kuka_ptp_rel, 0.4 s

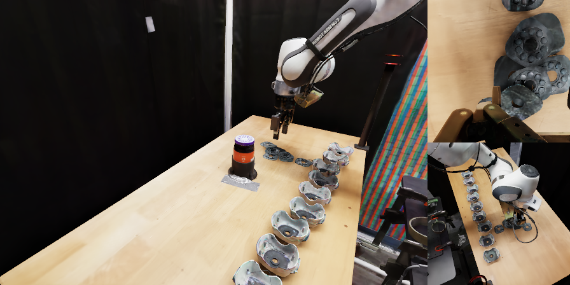R joints -3 31 -7 -109 6 140 -11, 619 -109 85, -1 0 -100, 5 100 0, 68. Camera 338 646 442, 57 -68 -46, -77 -64 0

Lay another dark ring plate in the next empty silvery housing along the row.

PTP_REL {A1 4.43, A2 1.11, A3 -3.43, A4 -6.04, A5 4.93, A6 7.13, A7 23.15}
GRIP(67.5)
